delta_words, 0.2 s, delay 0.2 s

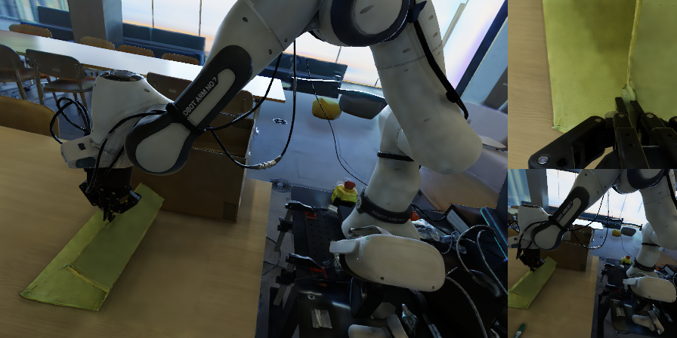R -280 451 455, -19 98 -1, 98 19 -6, 9. Camera 603, 8 50 86, 99 -16 0

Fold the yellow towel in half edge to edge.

R left 76 down 28 away 1 tipnear 1 ccw 1 tipleft 3 close 9
